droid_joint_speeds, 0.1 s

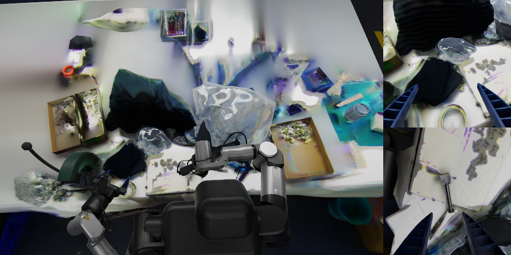R joints -75 -30 68 -108 110 -89 72, 276 20 131, 0 10 -99, 94 35 3, 50. L joints 31 24 57 -123 -87 -77 -36, 245 427 215, 77 -29 -57, -36 -93 -1, 102. Camera 57 50 1328, 36 -1 -93, -5 -100 -1

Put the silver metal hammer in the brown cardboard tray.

[-0.25, 0.60, 0.56, 0.71, 0.02, 0.44, -0.22, 0.52, 0.00, 0.00, 0.00, 0.00, 0.00, 0.00, 0.00, 0.00]
